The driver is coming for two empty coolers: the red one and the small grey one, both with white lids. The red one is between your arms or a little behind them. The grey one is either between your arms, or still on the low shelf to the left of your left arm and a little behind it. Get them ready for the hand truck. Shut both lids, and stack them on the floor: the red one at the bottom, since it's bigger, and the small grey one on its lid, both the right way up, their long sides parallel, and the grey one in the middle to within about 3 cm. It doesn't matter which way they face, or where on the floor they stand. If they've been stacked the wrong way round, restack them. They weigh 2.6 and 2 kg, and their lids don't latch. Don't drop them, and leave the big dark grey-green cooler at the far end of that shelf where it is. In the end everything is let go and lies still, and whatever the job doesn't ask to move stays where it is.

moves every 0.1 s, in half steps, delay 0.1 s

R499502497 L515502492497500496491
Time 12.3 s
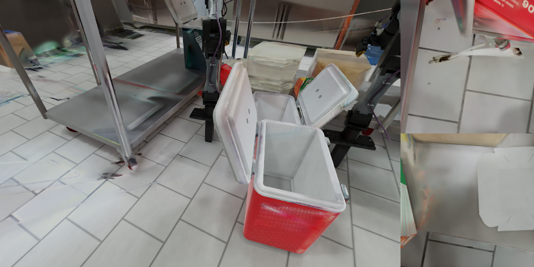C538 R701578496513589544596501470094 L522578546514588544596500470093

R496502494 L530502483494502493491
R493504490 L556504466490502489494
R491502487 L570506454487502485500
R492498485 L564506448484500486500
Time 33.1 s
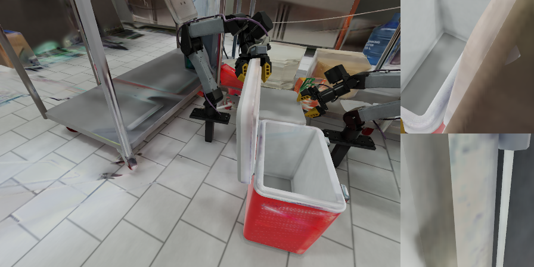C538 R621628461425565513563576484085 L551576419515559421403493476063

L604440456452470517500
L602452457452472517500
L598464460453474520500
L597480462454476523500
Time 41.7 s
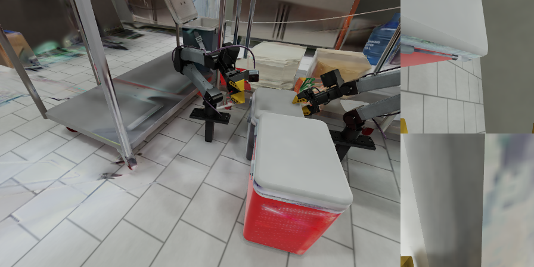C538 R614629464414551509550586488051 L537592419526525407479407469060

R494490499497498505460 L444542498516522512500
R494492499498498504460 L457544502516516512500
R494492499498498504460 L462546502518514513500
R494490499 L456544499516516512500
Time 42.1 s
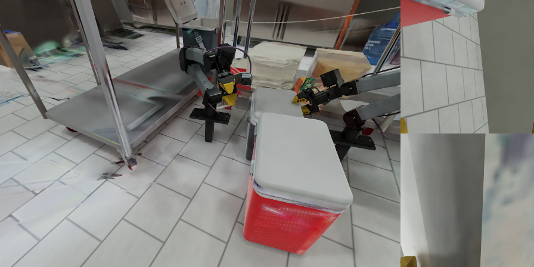C538 R613628464414550509549586489049 L528594418512527405476408471060

R496492498 L460544501516514512500
R496492498 L468542503516510512500
R496492498 L480542504516506512500
R496492498 L482542505516504512500
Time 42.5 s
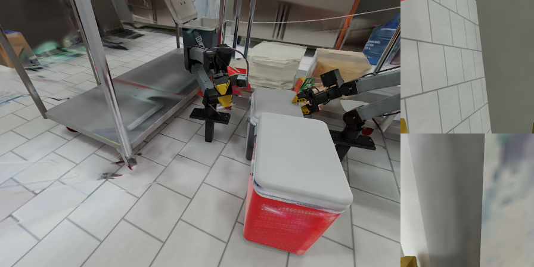C538 R613628464414550509549586489049 L522594417504528404474408472060

R496492498 L482542505516504512500
R496492498 L477544502517508510500
R496492498 L477544502517508510500
R496494498 L480544504517506510500
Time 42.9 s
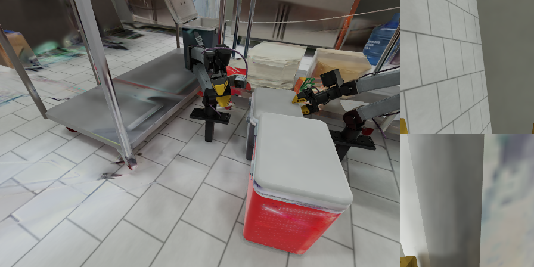C538 R613628464414550509549586489049 L520595417501529404474408472060

R498494499 L487544505517504510500
R498494499 L493544506517500510500
R498494499 L495542506515500509500
R498494499 L495542506515500509500
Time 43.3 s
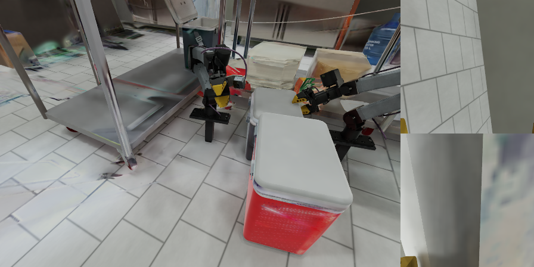C538 R613628464414550509549587489049 L518595417498529404473408472060

R498494499 L493542506515500509500
R498494499 L494540504514500509500
R498494499 L496532503513500506500
R498494499 L501520503507500503500
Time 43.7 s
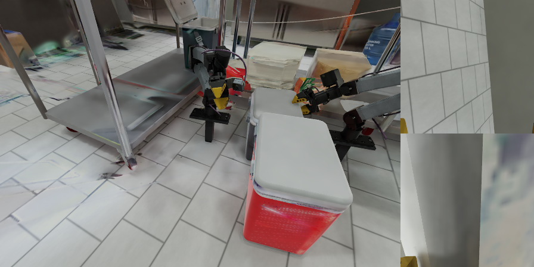C538 R613628464414550509549587489049 L518598417497533406476408468060

R498494499 L502508501
R498494499 L501504498
R498496499
R498496499
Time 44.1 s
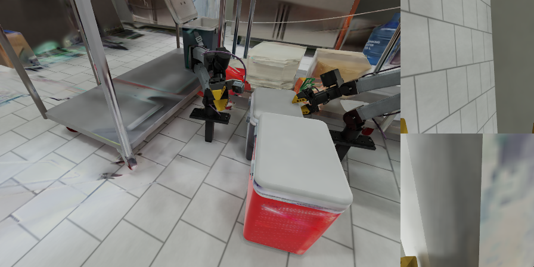C538 R613628464414550509549587489049 L517600418497536407477409466060

R498496499
R498496499
R483486503496500498490
R466476506494500495490
R454452518500502496490
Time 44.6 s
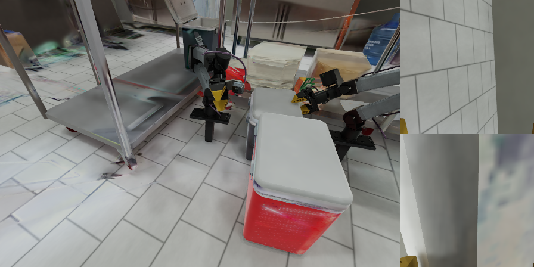C538 R612627464414550507549586488048 L517601418497536407477409465060

R451438528507504499460
R460418534513506500460
R465396541517508501460
R472368546522510506460
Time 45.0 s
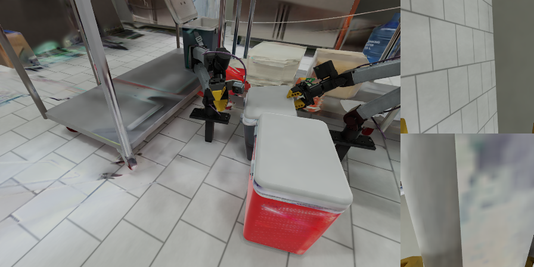C538 R604619464415552502552585486042 L517601418497536407477409465060

R477348549524514509460
R484332548528516515463
R486356544531514519465
R479326545538510531467
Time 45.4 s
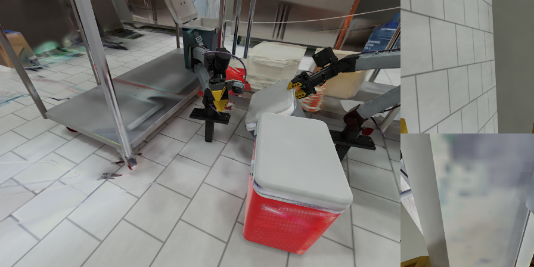C538 R604610466421561503559578479035 L517601418497536407477409465060

R468330540545502541467
R457322544552496549467
R450322550559494554490
R450330550563492554490
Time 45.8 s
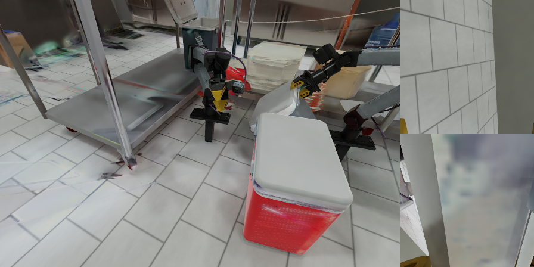C538 R607610465426568502564570469034 L517601418497536407477409465060

R455342545560492550490
R455350543558492550490
R456352541557492549490
R459360540556494546490
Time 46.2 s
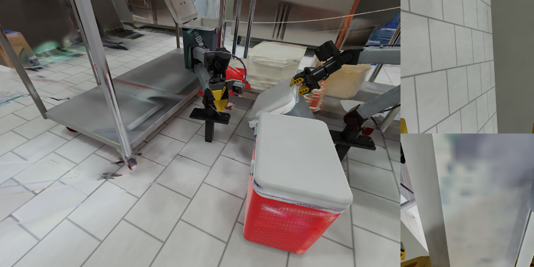C538 R606606466425566504562573471034 L518600417497536407477409466060

R460330539555498548490
R463350536548500544490
R462332538542506542490
R464326534537512539490
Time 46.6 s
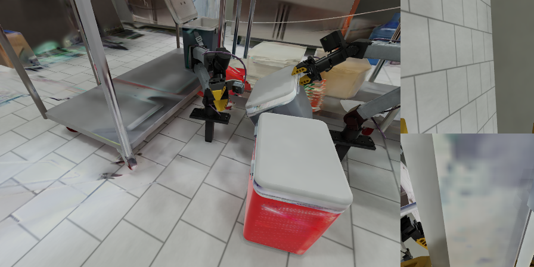C538 R604591468418557510554582481034 L518600417497536407477409466060

R469360532530512534490
R470350537528520535490
R471344544528528535490
R473326547529536538490
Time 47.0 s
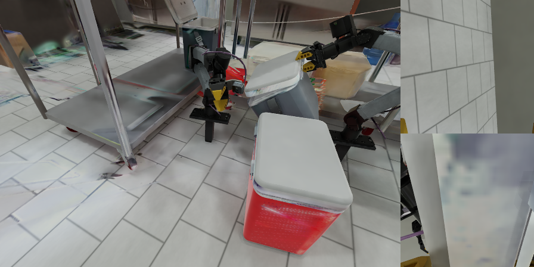C538 R602575466414550513548586483034 L518600417497536407477409466060

R470348554531532537490
R468336563533536542490
R468374569531534537490
R469360571530540539490
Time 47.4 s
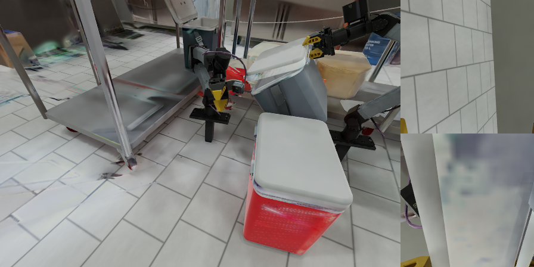C538 R603561463412545517542589482034 L518600417497536407477409466060

R469336567528546544490
R468348569529544542490
R471364570532540544490
R472344569531546552490
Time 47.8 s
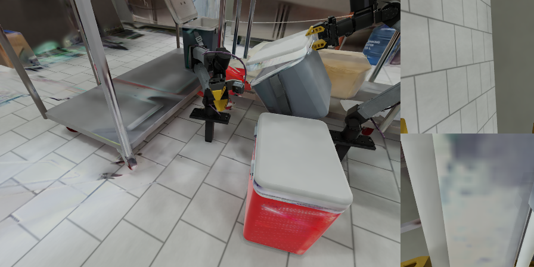C538 R602550461413544523539590479034 L518600417497536407477409466060

R470364572529544547490
R471370575532542546490
R472378579531538548490
R470344572534544556490
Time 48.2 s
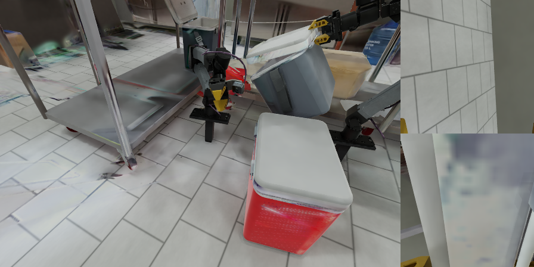C538 R603546460413543526537590477034 L518600417497536407477409466060

R471348570534544554490
R470350572534542554490
R473360576534538556490
R472374579531538552490
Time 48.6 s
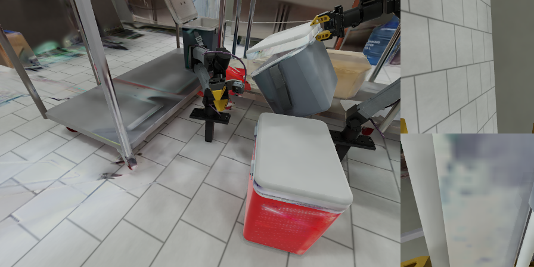C538 R603542459414541529536591478034 L518600417497536407477409466060

R470338570532546559490
R470338570532546559490
R474340570534544560490
R485350570533540562490
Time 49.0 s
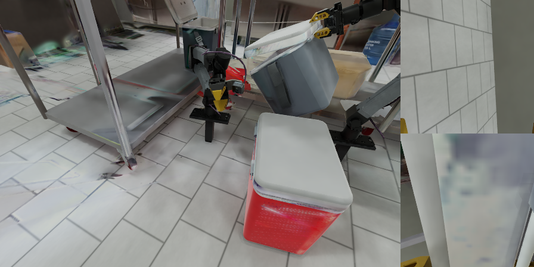C538 R601539459415542531536591477034 L518600417497536407477409466060

R487358571532538559490
R487360571532538559490
R485360570532536559490
R484360568532534559490
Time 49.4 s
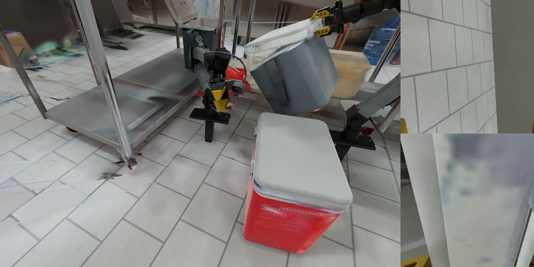C538 R601538460415541533534591476034 L518600417497536407477409466061

R484360563533532557490
R482362558533530557490
R484362552533526557490
R486360544532522559490
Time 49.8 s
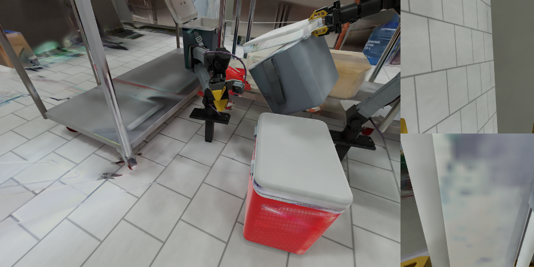C538 R601539463418541539534591476034 L518600417497536407477409466061

R487314527536524570490
R484316519536518570490
R482318516534514569490
R487332514529508569490
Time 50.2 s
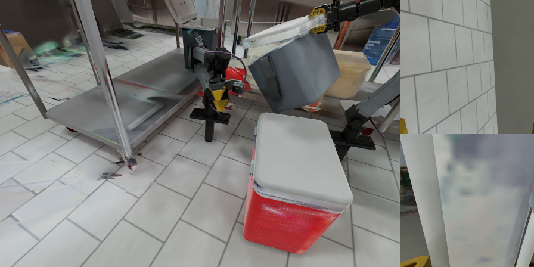C538 R601536465420538547531592478034 L518600417497536407477409466061

R487346514528508564490
R487354514527506561490
R489312504531514570490
R488312503531512570490
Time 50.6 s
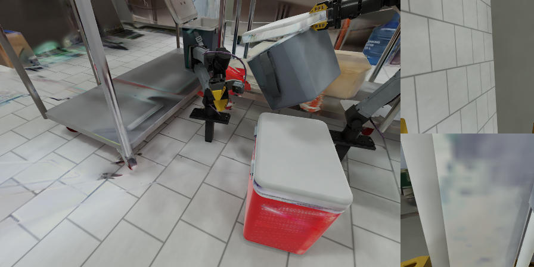C538 R601533465420535549528594479034 L518600417497536407477409466061

R489318504529510571490
R496340509526506567490
R495318496523514573490
R496328494523512568490
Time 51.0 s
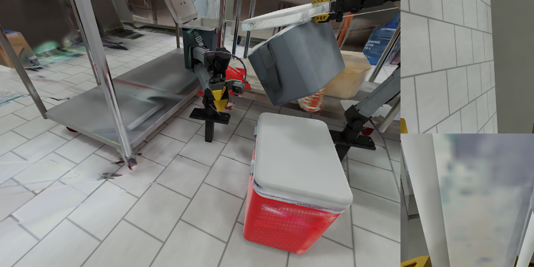C538 R600526464419528552523596484034 L518600417497536407477409466061

R497334496521510567490
R502350505517508568490
R502326496517514572490
R502334496516514569490
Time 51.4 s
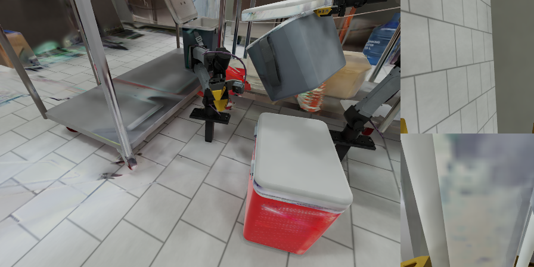C538 R599520462419522554518598487034 L518600417497536407477409466061

R504340497514512569490
R494326475514502573490
R494344480512504568490
R480326458513498570490
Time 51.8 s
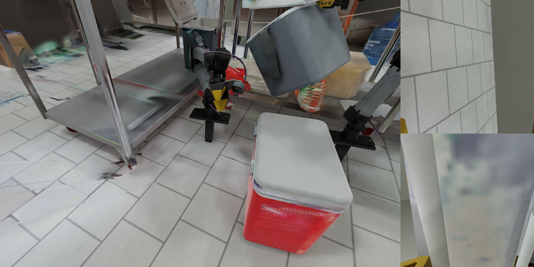C538 R598511458418514556512599492034 L518600417497536407477409466061

R486348469509498566490
R476358458506496562490
R468372450501492560490
R461380437500490555490
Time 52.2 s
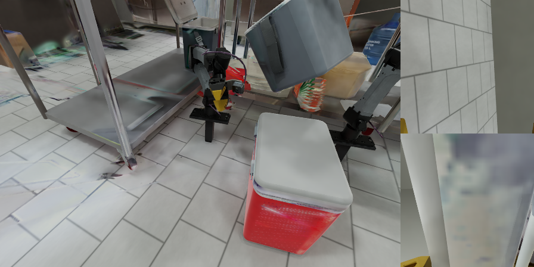C538 R594503452415506553505600496034 L518600417497536407477409466061

R454390428497484554490
R454398423491482551490
R456404420488480550490
R460414420487480547490
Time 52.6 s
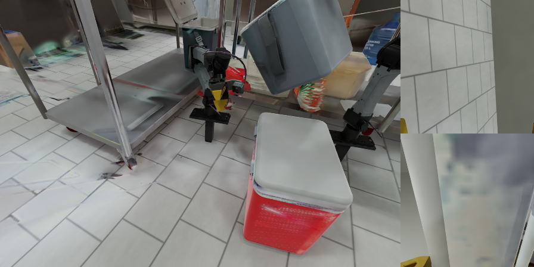C538 R587499441412502547502600499034 L518600417497536407477409466061

R463428419487480542490
R465440419487482538490
R467446420486484535490
R470450418484484534490
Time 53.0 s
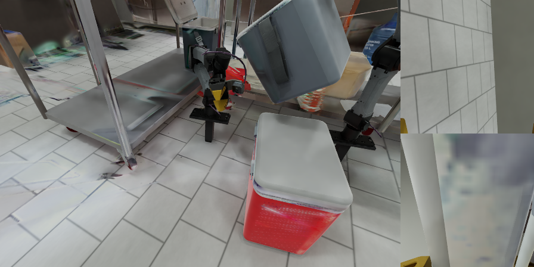C538 R580499425407502536502600500034 L518600417497536407477409466061

R473450417484484534490
R482446416482484534490
R487448414479486535490
R492450414478488532490
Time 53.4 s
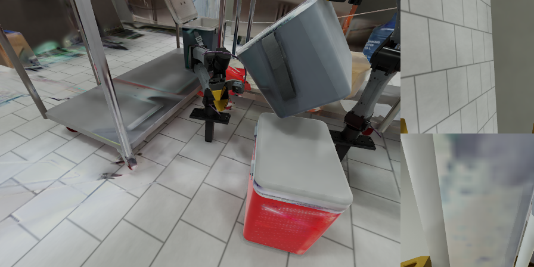C538 R576503411404505527505600502034 L518600417497536407477409466061

R496452414477488531490
R498456415475490530490
R498460415473490529490
R486468423474494527490
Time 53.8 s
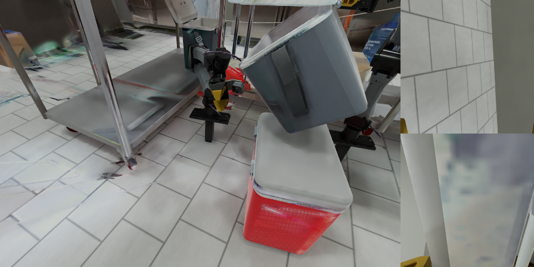C538 R575505396402505519506600503034 L518600417497536407477409466061

R471476429473496525490
R462484436474498523490
R452496442477498520490
R451500448479496517490
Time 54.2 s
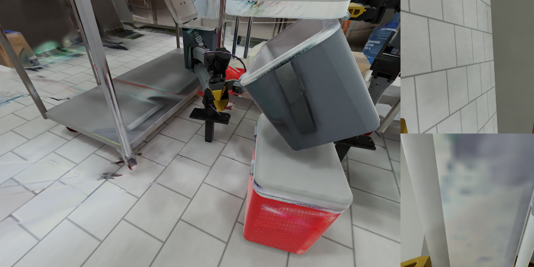C538 R571510384401506516506600502034 L518600417497536407477409466061

R457496460479496517490
R470510466484494510490
R481522469489494504490
R491508481488496507490
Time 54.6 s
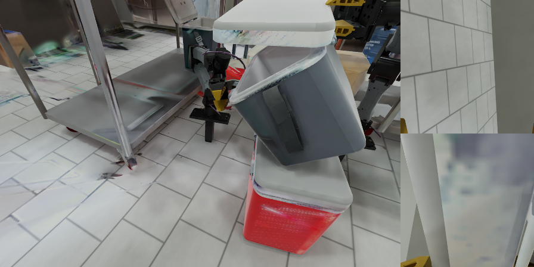C538 R565518377402509515510599503034 L518600417497536407477409466061

R517518482492498503490
R541534475499496497490
R542530480
R559532477504494497490
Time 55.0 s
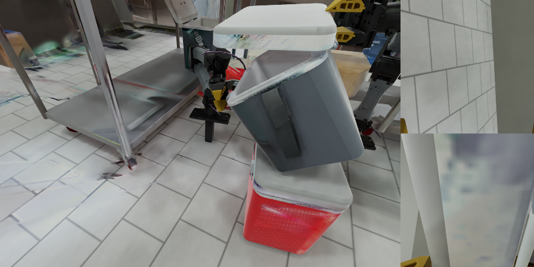C538 R567520375402509515509600498034 L518600417497536407477409466061

R567538476505496498490
R570540478505498498490
R576542474508498497490
R577546477509498500490
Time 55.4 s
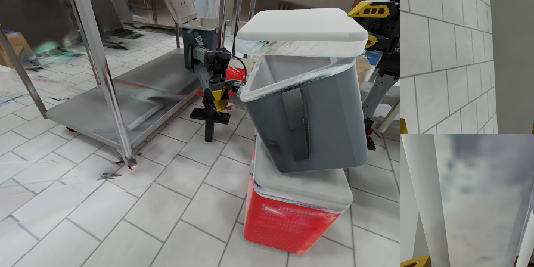C538 R577522371401509513509600498034 L518600417497536407477409466061

R575546482509500500490
R574556484509500500490
R566560487509502500490
R559564492509502500490
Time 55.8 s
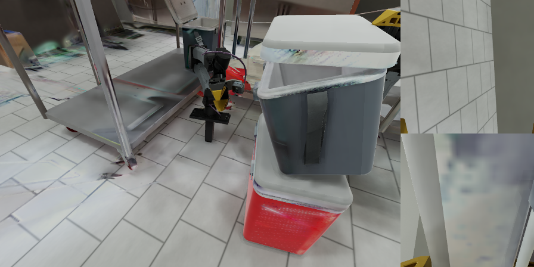C538 R589525367401507512507600498034 L518600417497536407477409466061

R537556497509504500490
R524560500509504500490
R516564503509506500490
R518568504510506498490
